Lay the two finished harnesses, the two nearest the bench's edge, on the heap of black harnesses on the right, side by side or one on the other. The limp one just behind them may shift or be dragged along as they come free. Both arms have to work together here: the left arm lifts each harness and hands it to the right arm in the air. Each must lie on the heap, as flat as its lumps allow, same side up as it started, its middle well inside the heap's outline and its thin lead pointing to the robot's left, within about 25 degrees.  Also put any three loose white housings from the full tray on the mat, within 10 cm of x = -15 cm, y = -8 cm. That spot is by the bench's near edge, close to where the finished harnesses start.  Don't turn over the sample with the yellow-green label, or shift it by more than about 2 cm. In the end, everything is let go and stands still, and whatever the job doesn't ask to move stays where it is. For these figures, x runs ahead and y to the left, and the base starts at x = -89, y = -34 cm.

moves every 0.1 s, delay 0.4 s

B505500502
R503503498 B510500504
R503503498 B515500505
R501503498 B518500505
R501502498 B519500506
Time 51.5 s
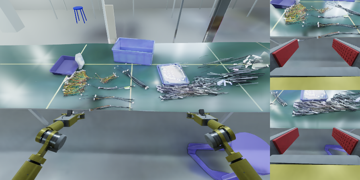C547 R604696376501566575600500500083e611641234 L397694376500565576600500499085e391641233 E500547

R502502498 B519501506
R501502499 B519501506
B519501506
B519501506
B519501506
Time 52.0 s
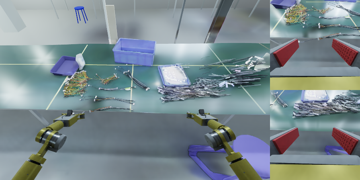C547 R602698379500566575600500500083e609643237 L395697379500565576600500499084e389643235 E500547

B519501506
B519501506
B519501506
B519501507
B519501507
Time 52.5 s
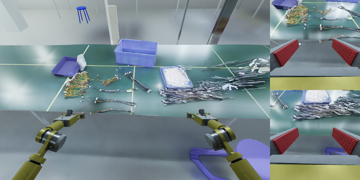C548 R601699377501566575600500499083e607645235 L393698377501565576600500499084e387645234 E500547

B519501506
B519502506
B518502506
B518502506
B518501506
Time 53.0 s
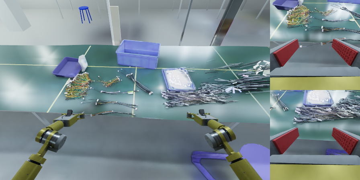C547 R604698382500566575600500500083e611644240 L396697380500565576600500500084e391644236 E500547

B519501506
B519501507
B519501507
B519501506
B519501506
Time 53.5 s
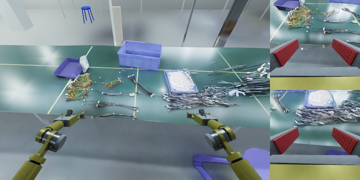C546 R607697384501566575600500499083e613642242 L399696384500565576600500499084e393643241 E500547

B519502506
B519502506
B519502506
B519501507
B519501507
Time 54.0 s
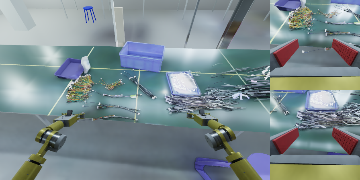C547 R605696378500566575600500500083e612642236 L397695376500565576600500500084e392642233 E500547

B519501506
B519501506
B519501506
B519501506
B519501506
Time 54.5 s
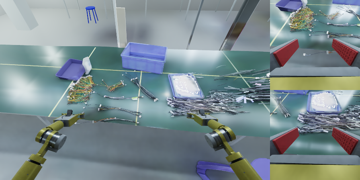C547 R604699384501566575600500500083e610644242 L396698383500565576600500499084e390645240 E500547

B519502506
B519502507
B519502507
B519501506
B519501506
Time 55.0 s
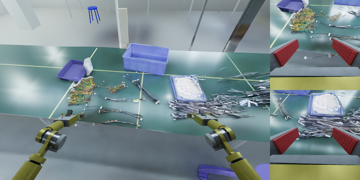C547 R603700382500566575600500500083e610645240 L396698381500565576600500499084e390645238 E500547

B519501506
B519501506
B518501506
B518501507
B518501506
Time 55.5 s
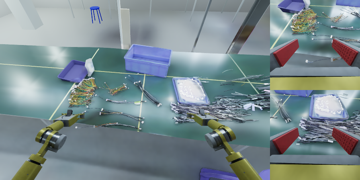C546 R603700381501566575600500499083e608645239 L395698383501565576600500498084e388645239 E500547

B519501506
B519501506
B519502506
B519502507
B519502507
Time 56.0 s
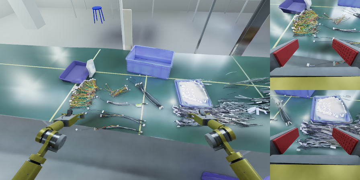C545 R604697383500566575600500500083e611642241 L396695381500565576600500500084e391642238 E500547

B519501506
B519501506
B519501506
B519501506
B519501506
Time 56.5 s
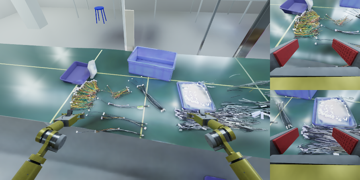C547 R606698378501566575600500499083e612643236 L398697377500565576600500499084e392643234 E500547

B519501507
B519501507
B519501506
B519501506
B519501506
